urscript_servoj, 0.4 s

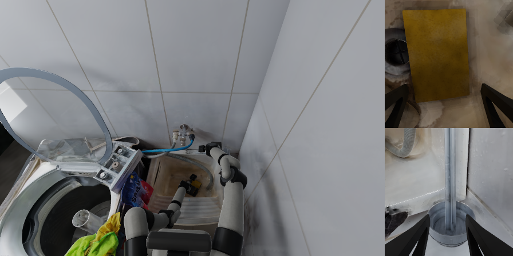R joints -92 9 -113 -52 46 31 -33, 583 -176 97, 35 -20 -91, 92 -8 37, 45. L joints -1 -18 -4 -58 -36 45 -28, 465 -6 -257, 22 -30 -93, -50 -85 16, 89. Camera -91 -49 1108, 66 4 -75, 4 -100 -1
servoj([-1.6017, 0.1547, -1.9657, -0.9144, 0.7942, 0.5332, -0.5785]) # right
rq_move(127) # right
servoj([-0.0240, -0.3181, -0.0679, -1.0099, -0.6352, 0.7884, -0.4844]) # left
rq_move(2) # left

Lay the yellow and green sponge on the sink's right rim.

servoj([-1.6008, 0.1475, -1.9596, -0.9058, 0.7968, 0.5395, -0.5832]) # right
rq_move(125) # right
servoj([-0.0880, -0.3548, 0.0293, -0.8497, -0.6744, 0.6853, -0.4548]) # left
rq_move(1) # left
